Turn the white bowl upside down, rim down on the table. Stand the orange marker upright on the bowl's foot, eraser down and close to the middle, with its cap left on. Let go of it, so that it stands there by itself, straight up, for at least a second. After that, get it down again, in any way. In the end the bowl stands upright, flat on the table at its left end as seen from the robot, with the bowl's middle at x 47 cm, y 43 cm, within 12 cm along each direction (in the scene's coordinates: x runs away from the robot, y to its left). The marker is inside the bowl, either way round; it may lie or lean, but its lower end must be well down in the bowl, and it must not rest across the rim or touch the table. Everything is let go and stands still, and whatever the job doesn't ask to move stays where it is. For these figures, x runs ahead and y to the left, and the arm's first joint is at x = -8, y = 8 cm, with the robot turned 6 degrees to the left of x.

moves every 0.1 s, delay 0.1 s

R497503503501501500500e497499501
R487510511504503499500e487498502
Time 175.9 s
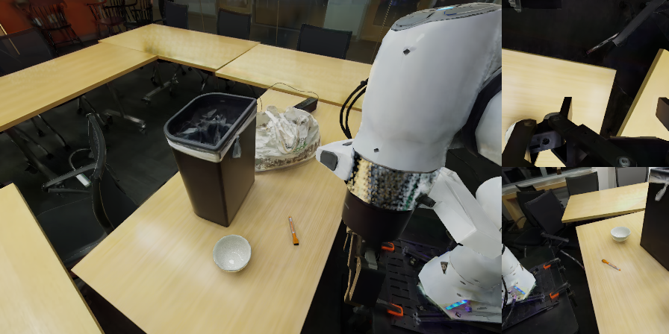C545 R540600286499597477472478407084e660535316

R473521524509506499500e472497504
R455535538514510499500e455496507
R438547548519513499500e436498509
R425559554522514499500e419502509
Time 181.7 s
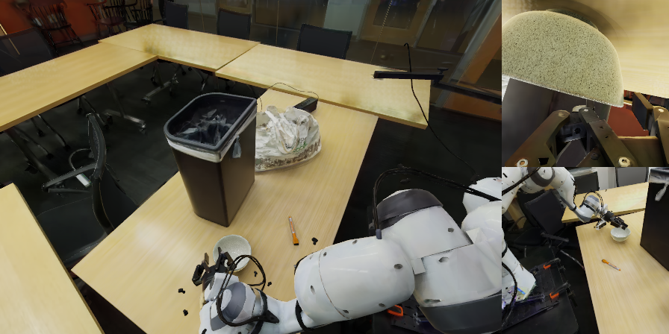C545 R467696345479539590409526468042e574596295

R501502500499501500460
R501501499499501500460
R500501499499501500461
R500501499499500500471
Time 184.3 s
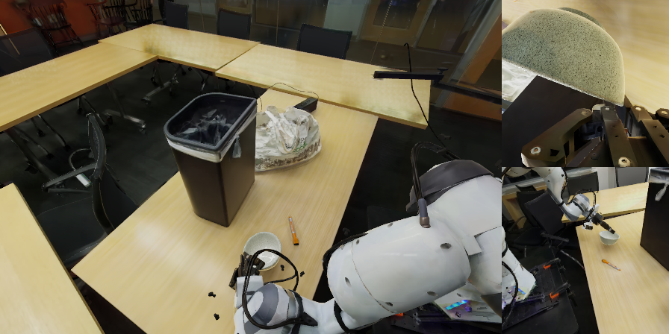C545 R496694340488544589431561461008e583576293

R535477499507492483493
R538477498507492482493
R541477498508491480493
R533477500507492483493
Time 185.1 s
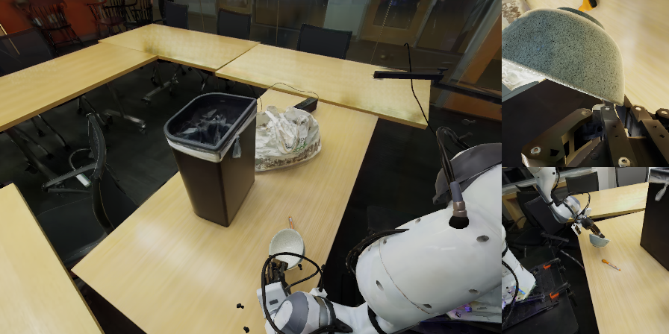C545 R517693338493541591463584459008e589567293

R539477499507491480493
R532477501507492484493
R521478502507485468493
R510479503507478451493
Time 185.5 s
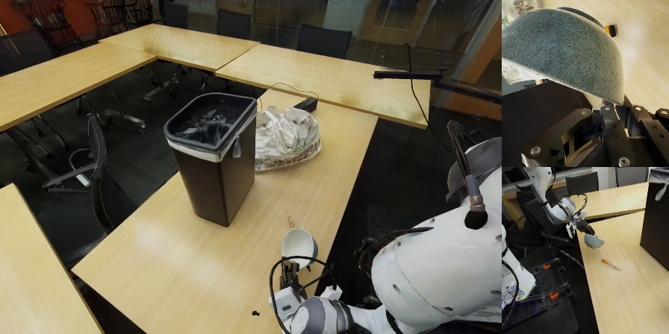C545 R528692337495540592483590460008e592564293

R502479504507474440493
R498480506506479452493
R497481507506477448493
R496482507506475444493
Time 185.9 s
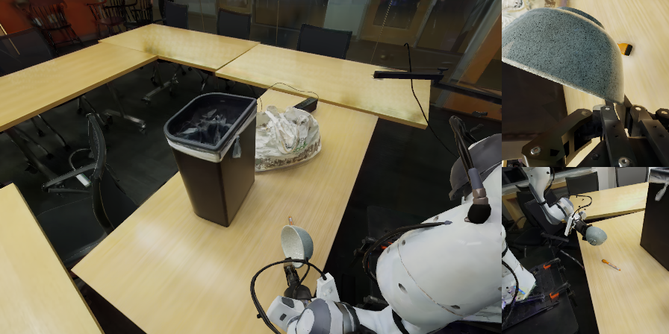C545 R530691336495539592538586466008e593563294

R496482506506479455493
R496482506506477451493
R496481506506475446493
R495481506506480457493
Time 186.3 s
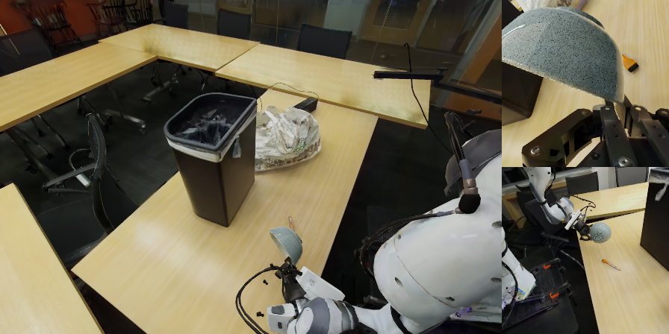C545 R530691336495539592582554481008e592562296

R495481506506478452493
R494490506506481461493
R494500505505483467493
R494508505505487475493
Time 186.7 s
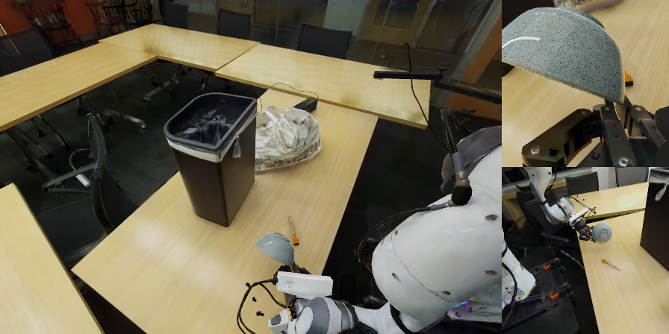C545 R531692336496540592599511500008e592563297

R494513506505489480493
R492512506505491486493
R489511505505493490493
R487508504504494493493
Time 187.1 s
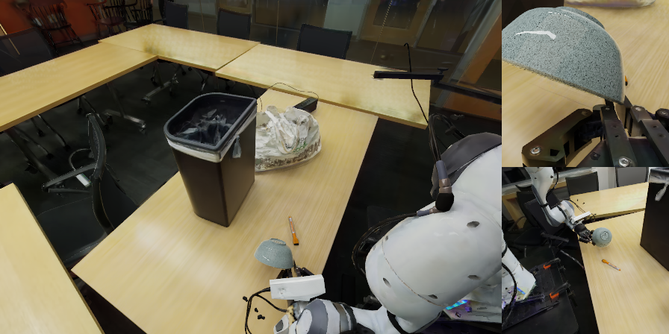C545 R532697337496539592599489509007e589565297

R486506504504495494493
R487504504504495496493
R487503504504496498493
R488503504503496499493
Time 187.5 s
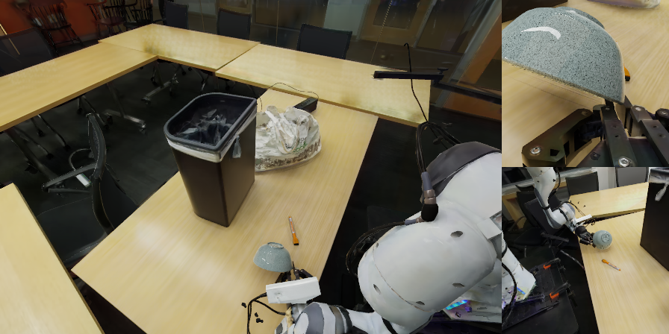C545 R532701337496539592597481512007e587568296

R488503504503497500493
R488501504503497501493
R488499504503497502493
R488499504503497502493
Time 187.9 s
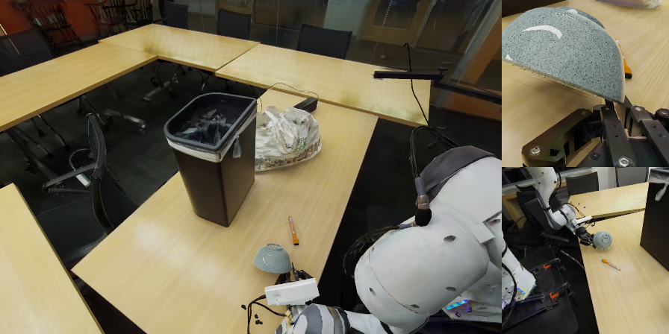C545 R532702337496538592597479513007e586570296

R489499504503497502493
R489499504502497502493
R489499503502497502493
R491499503502498502493
R494499502
R497499501
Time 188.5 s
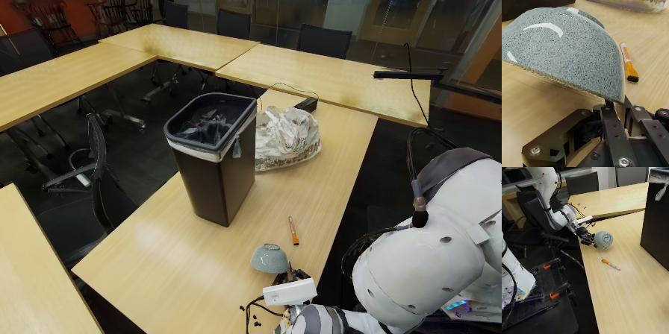C545 R530702337493537593597480515007e585571296

hold
hold
R501498500
R501498500
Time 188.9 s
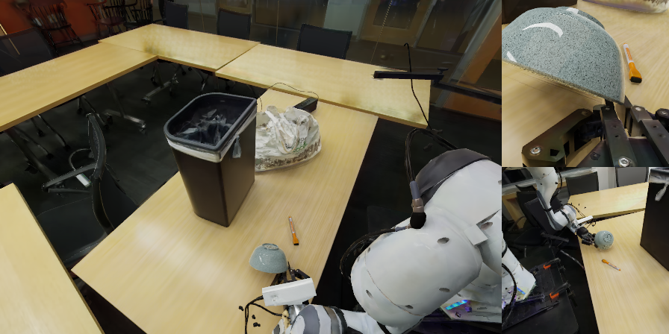C545 R529702338493536593597481515007e585571296

R501498500
R501498500
R501498500
R501498500
R501498500
R501498500
R501498500501500500538
R501498500500500500538
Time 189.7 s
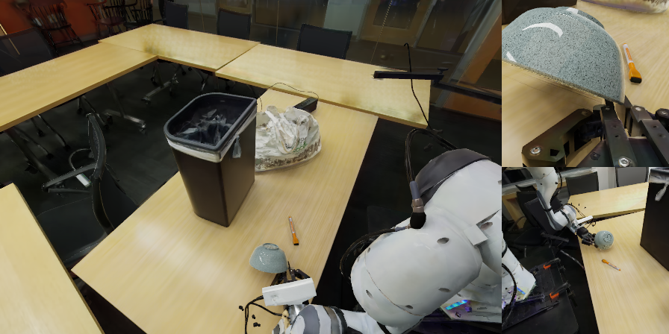C545 R529702338493536593597481515008e585571296

R501499499500500500535
R500500498499500499526
R500500499499500499518
R500500499499500499510
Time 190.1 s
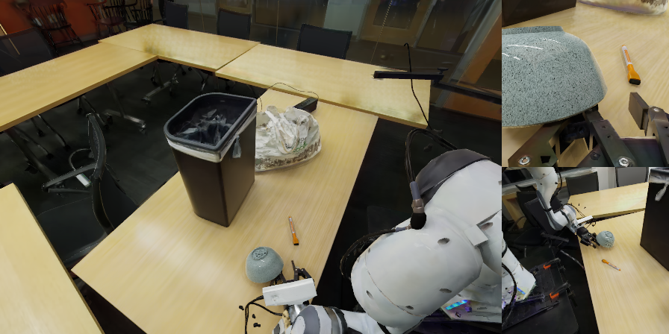C545 R529702338493535593597481514040e585571296

hold
hold
hold
hold
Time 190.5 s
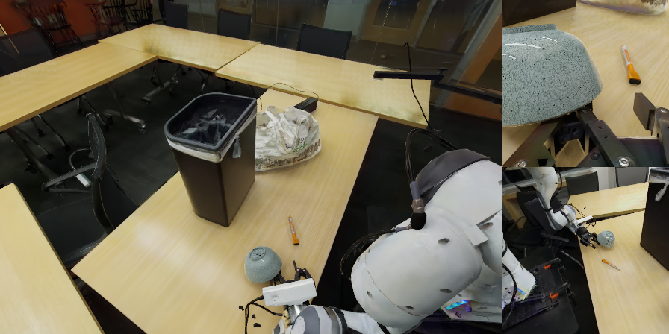C545 R529702338493535593597481515045e585571296

hold
hold
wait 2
R501508499497503507500
R501514497494506514500
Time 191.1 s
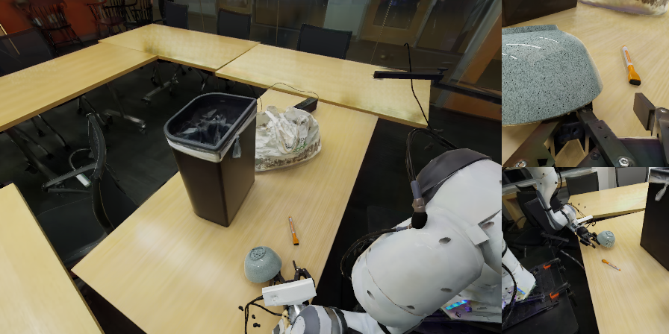C545 R529701338493536593597481515045e585571296

R503517492493508517500
R505518488493508517500
R509514479495506512500
R512511469497504508500
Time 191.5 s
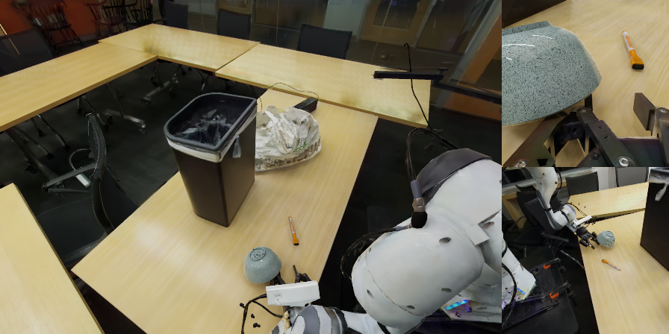C545 R529704335493541591599494510045e585571296

R513506463498503505500
R513502460499502504500
R510480471495502503500
R507460482491502502500
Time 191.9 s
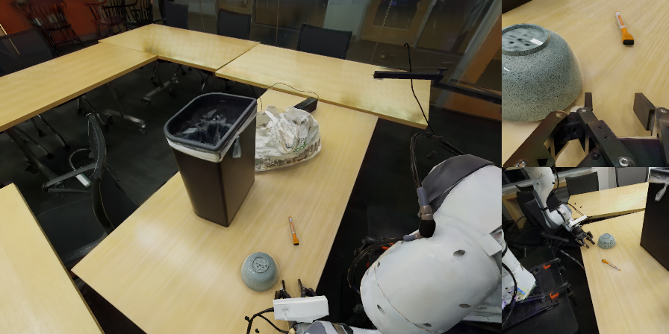C545 R532706324493545589600497509045e587570294

R506448499485502501500
R508443511481501500500
R511457525476500499500
R515472534473500498500
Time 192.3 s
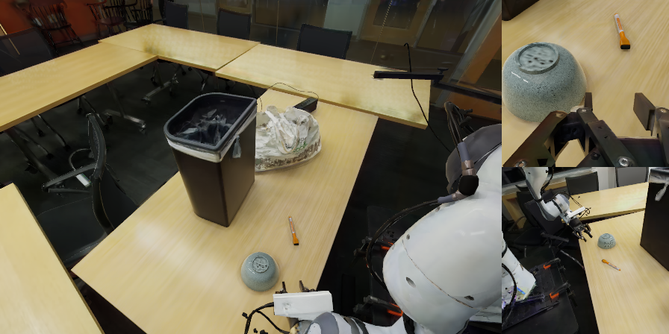C545 R531694321494556583600500508045e595559299

R518486538472500498500
R519494539472500498500
R517497537472500498500
R516497535473499498500
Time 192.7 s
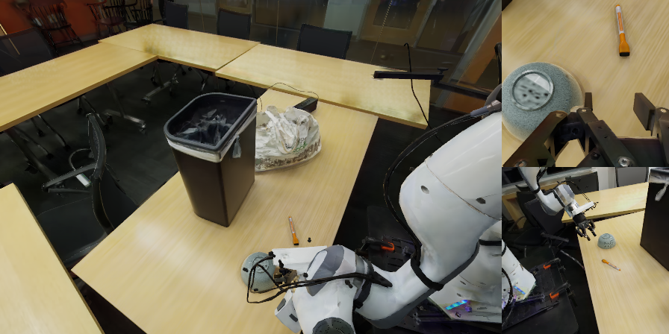C545 R532688332495576565600499508045e607546313

R514496534473499498500
R512496533473499499500
R511497533473499499500
R510497533473499499500
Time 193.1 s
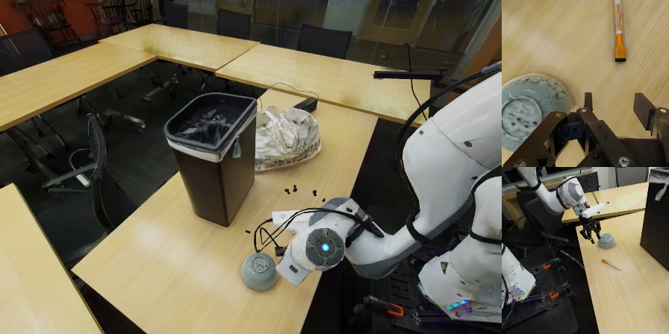C545 R534687343498591541600499508045e615542323

R510500533473498499500
R508502533474498499500
R507506532474498500500
R505508531474498500500
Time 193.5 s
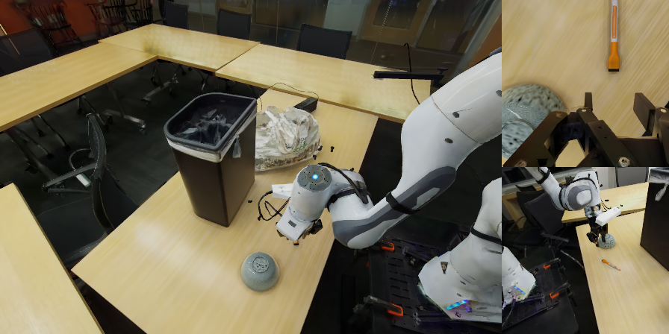C545 R536685354501599513600498508045e619540329

R502511532474498499500
R501515532474498497500
R498518529474498497500
R496520525476498497500
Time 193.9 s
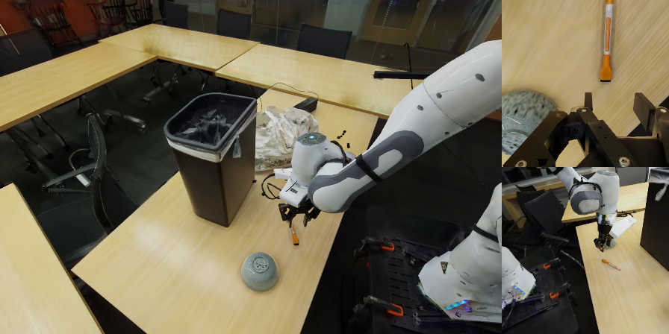C545 R539685365500599488600501509045e618542336

R495519520479498497500
R494517511485499498500
R494515507487499498500
R495513504488499498500
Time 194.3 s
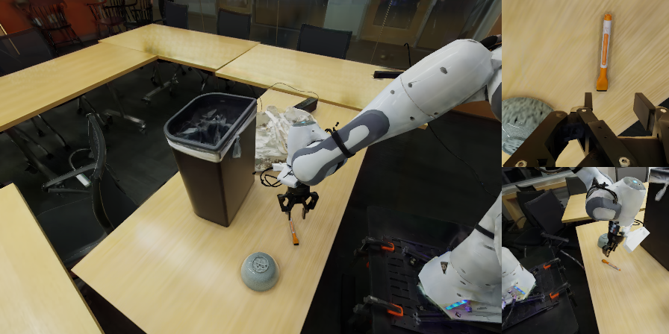C545 R539688373502596472599501510045e614546345

R496511504488499498500
R497511506489500498500
R498511507489500498500
R498511507489500498500
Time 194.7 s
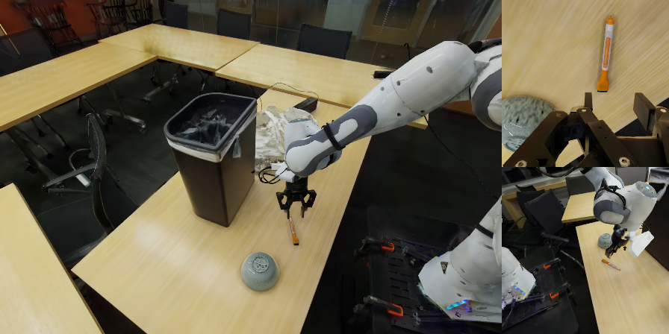C545 R539689375503593464599501511045e611549349

R498511506489500498500
R498510504492500498500
R497510501494500498500
R498509498495500499500
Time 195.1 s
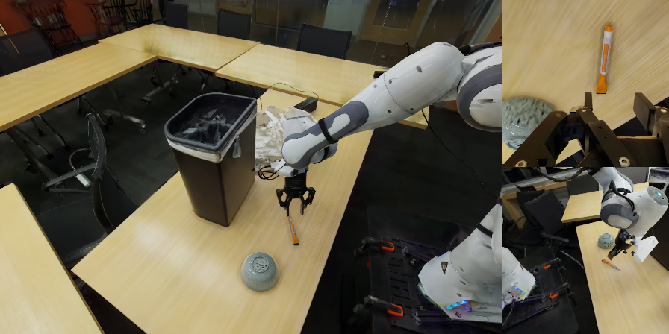C545 R539690378504591458599501511045e610551352

R498508496496499499500
R499507496496500499500
R500507496496500498500
R500507498496500499500
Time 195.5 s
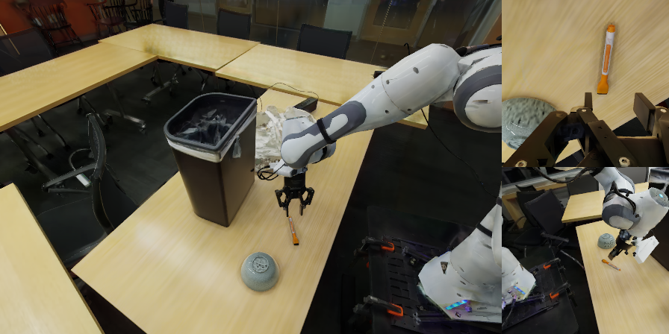C545 R538690377504590457599501511045e609552353

R500505499
R499503500
hold
hold
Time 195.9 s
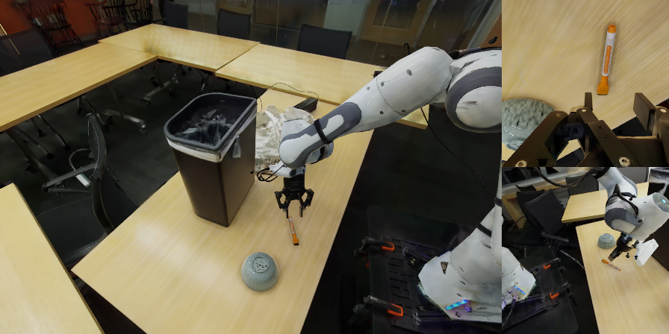C545 R538692377505589454599500511045e608554355

R500498499
R501498499
R502499499
R502499500
R502499500
R502499500
R502499500
R502499500
R502512501501500500494
R502523502501500500494
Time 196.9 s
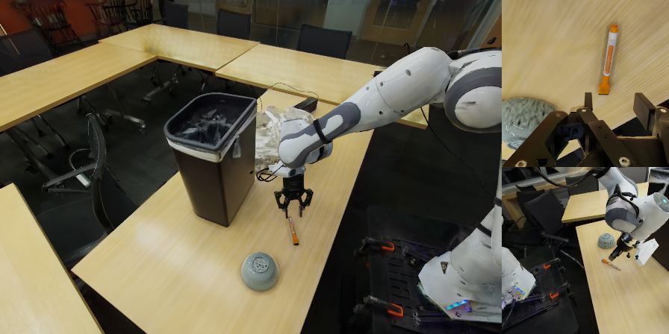C545 R538692377505589454599500511045e608555355

R502531503501500500494
R501532505
R499532506
R497529506
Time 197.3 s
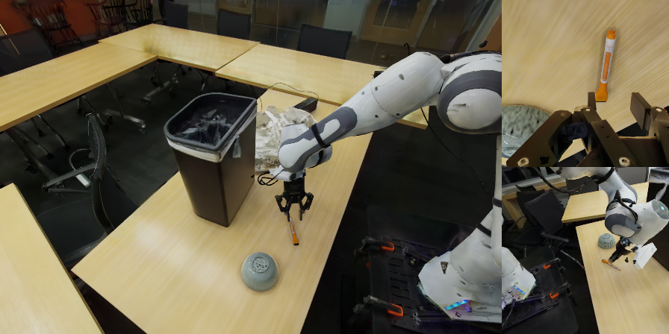C545 R539697376506588453599499511039e606556357

R495525507e495515516
R494522507e497514516
R494519508
R495516508
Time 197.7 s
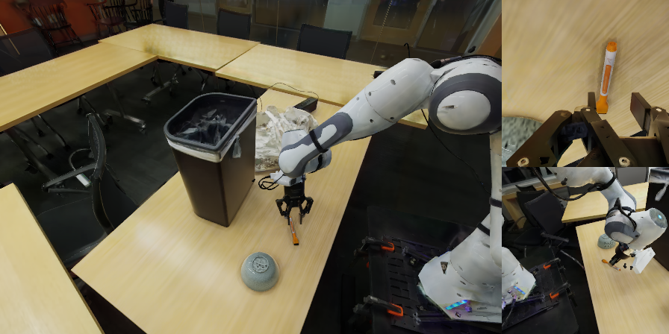C545 R540703376505588453599500511039e605559360

R495516507
R494517506
R494518506
R495516506
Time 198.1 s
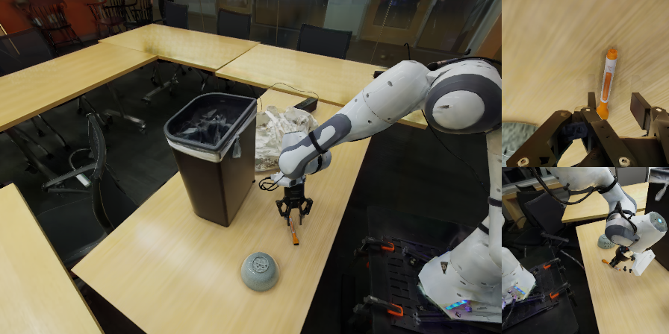C545 R540705377505588453599500510039e605560361

R495514507e499510512
R495511507e500508511
R495509507
R495509507503501499500
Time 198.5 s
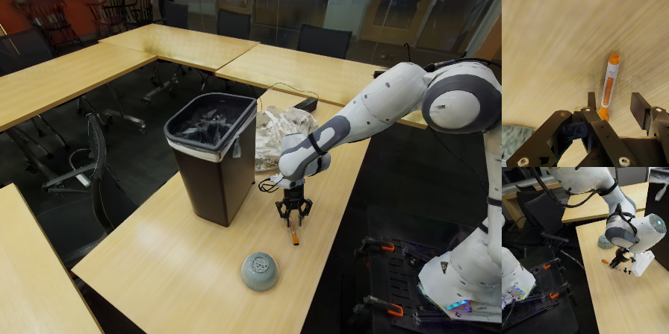C545 R540706377505588453599501512039e605562363

R495509506503501499500
R495508504
R497506502
R499503501
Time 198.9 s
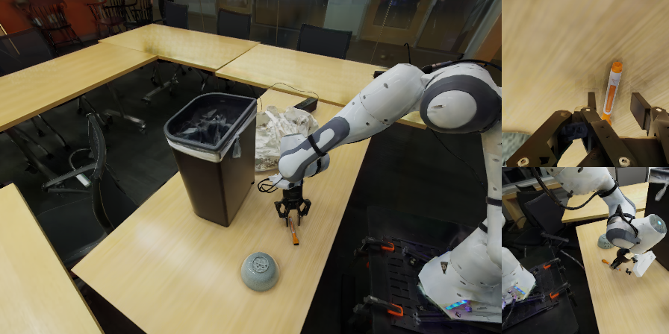C545 R539708378505589454599500511039e605563364

hold
hold
hold
hold
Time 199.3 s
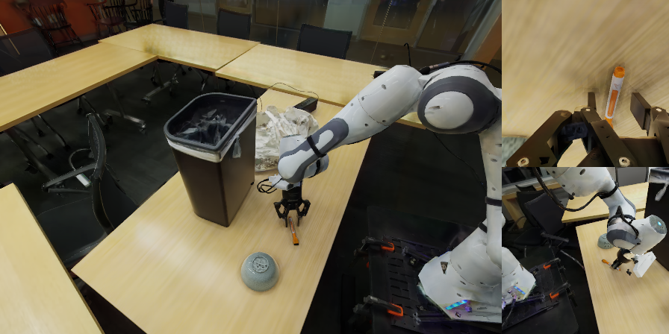C545 R538709378505589455599500511039e604564365

hold
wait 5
R501499500500500500461
R501499500500500500461
R501499500500500500464
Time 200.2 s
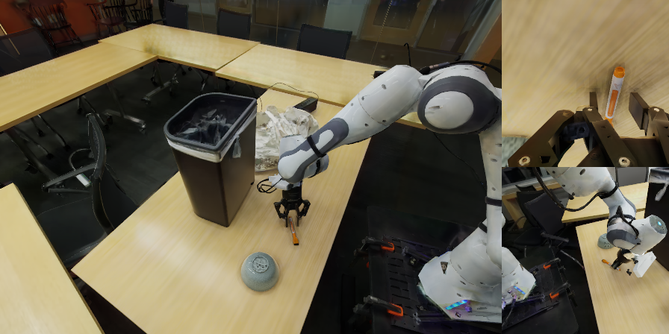C545 R538709378505589455599500511031e604564365

R501499500500500500474
R501499500500500500483
R501499500500500500491
R501499500500500500491
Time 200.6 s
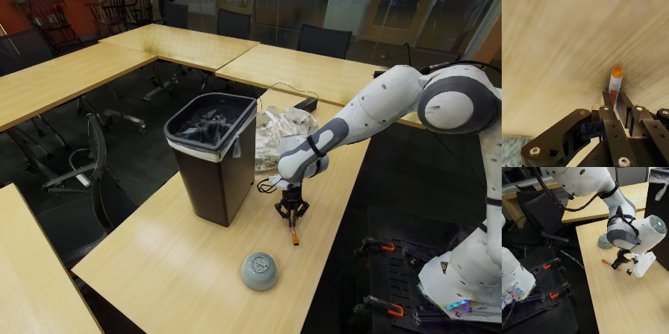C545 R538709378505589455599500511009e605563364

R501499500500500500491
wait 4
R499477496507500500491
R496455492513500501491
R491445487520500502491
R489443480525499502491
R488453475528499502491
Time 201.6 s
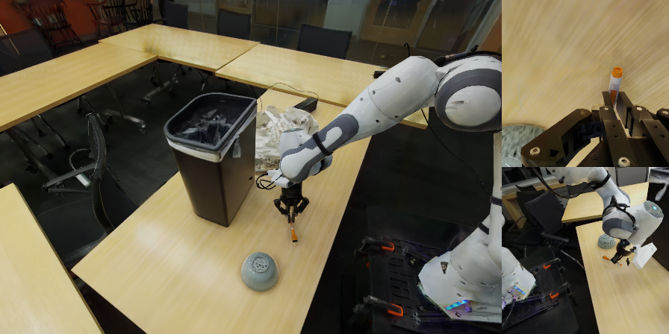C545 R536699378504594465599500511009e607556357

R489465473528500502491
R489474474528500503491
R489478476528501503491
R487479478527501504491
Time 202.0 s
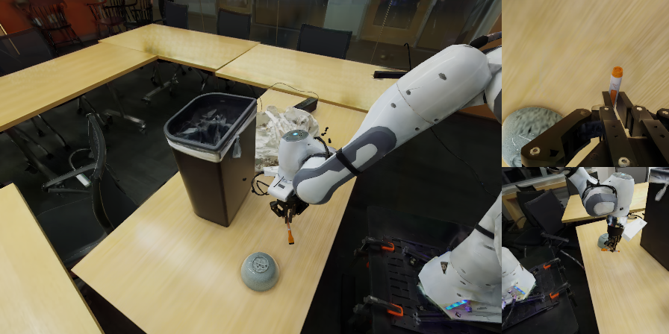C545 R531688370502600493599499512009e613546342

R485478478527501504491
R483477478527501505491
R481476478526501505491
R480476478526501506491
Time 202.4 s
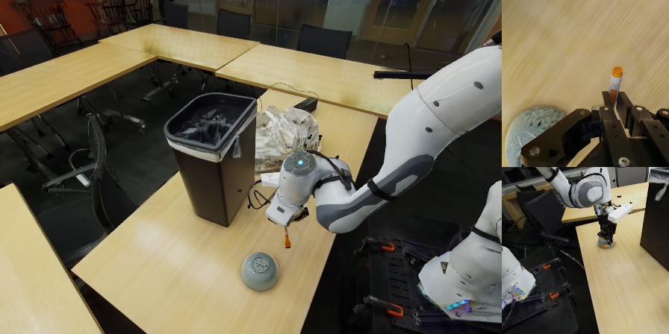C545 R528682363499598522599498513009e615542332

R481476479526501504491
R481475480527501504491
R479474481527501503491
R476473482528502504491
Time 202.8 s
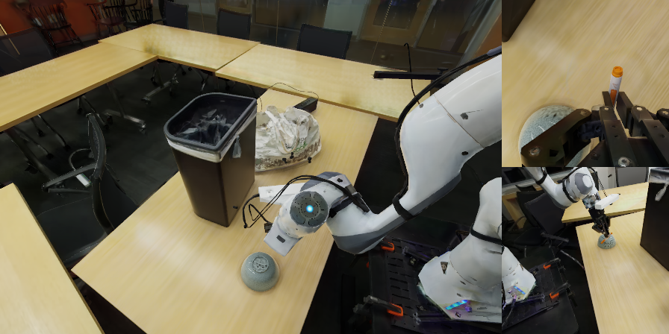C545 R524676355494588547599499514009e616541325

R474473481528502504491
R471475479528501504491
R469480477528501504491
R466494473526501503491
